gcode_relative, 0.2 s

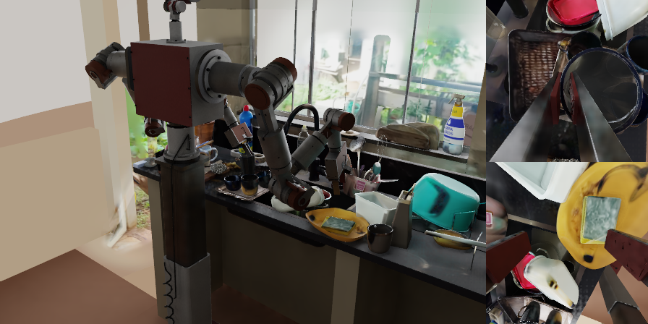R 411 -453 164, 20 -9 -97, -96 -23 -18, 83. L 543 87 138, 9 -55 -83, -98 -21 2, 8. Base. Camera -1129 -1171 867, 74 58 -34, 62 -79 0

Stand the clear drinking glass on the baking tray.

T1 G91 G1 X0.0 Y0.0 Z0.0 A0.0 B0.0 C0.0 S84.0
T2 G91 G1 X-0.5 Y0.3 Z-9.4 A0.3 B0.4 C0.2 S0.0
